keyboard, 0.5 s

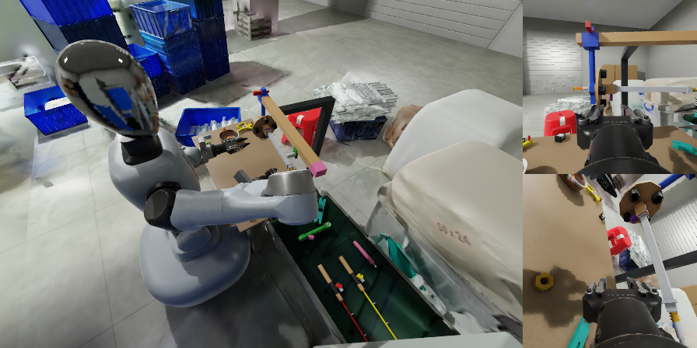R 58 778 675, 43 46 78, 59 -80 15, 45. L -78 719 844, 93 -2 37, 37 1 -93, 40. Camera 1304, 0 76 65, 100 0 0

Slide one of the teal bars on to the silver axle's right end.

R> d13 f28 s37 k7 e9 j17
